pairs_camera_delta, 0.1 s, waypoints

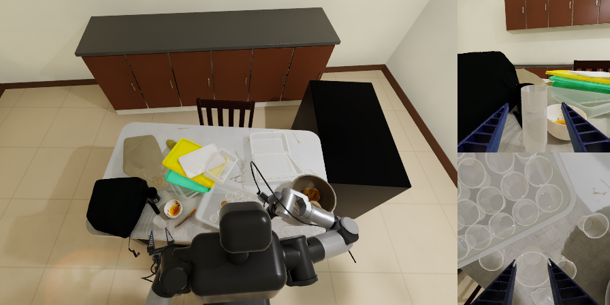R 219 331 1236, -17 37 91, 72 -59 37, 41. L -360 405 1160, -24 -93 27, 97 -21 13, 70. Camera 1330, 0 -52 -85

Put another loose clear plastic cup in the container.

R: position x=-15 y=-22 z=-16 rotation rx=+0.9 ry=+0.1 rz=-0.2 grip=-3 | L: position x=+0 y=+0 z=+0 rotation rx=-0.1 ry=+0.0 rz=+0.3 grip=+1
